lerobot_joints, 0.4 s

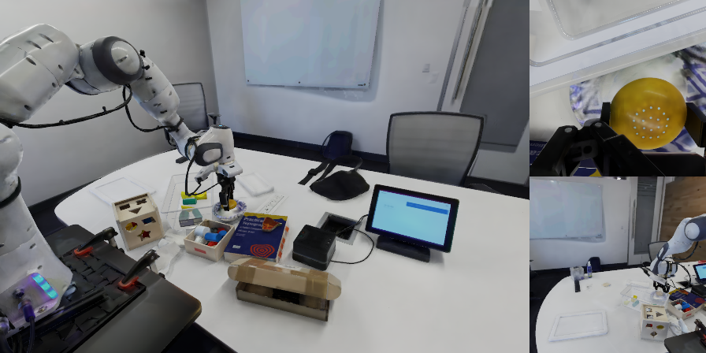R joints 14 60 -15 -95 28 151 47, 643 -6 59, 1 2 -100, 92 39 1, 68. Camera -60 -638 660, 75 48 -45, 52 -85 -4
{"j1.pos": 13.9, "j2.pos": 59.8, "j3.pos": -14.7, "j4.pos": -94.6, "j5.pos": 27.8, "j6.pos": 151.4, "j7.pos": 47.3, "grip.pos": 78}

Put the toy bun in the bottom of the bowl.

{"j1.pos": 14.7, "j2.pos": 64.7, "j3.pos": -15.2, "j4.pos": -90.1, "j5.pos": 27.0, "j6.pos": 150.7, "j7.pos": 48.8, "grip.pos": 32}
